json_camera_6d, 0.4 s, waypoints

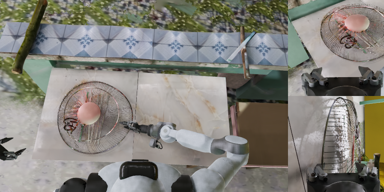R -127 173 1354, -91 -12 41, -32 -44 -84, 76. L -618 235 1119, 35 -18 92, 82 54 -21, 89. Camera 1379, 1 -37 -93
{"right": {"position": [-0.127, 0.173, 1.354], "rotation": [-0.276, 0.891, -0.360, -0.322, -0.438, -0.839], "gripper": 0.076}, "left": {"position": [-0.618, 0.235, 1.119], "rotation": [0.458, -0.824, -0.333, 0.816, 0.538, -0.210], "gripper": 0.089}}

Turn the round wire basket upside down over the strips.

{"right": {"position": [-0.131, 0.174, 1.361], "rotation": [-0.281, 0.891, -0.356, -0.514, -0.453, -0.728], "gripper": 0.090}, "left": {"position": [-0.618, 0.235, 1.119], "rotation": [0.458, -0.825, -0.331, 0.816, 0.538, -0.211], "gripper": 0.089}}
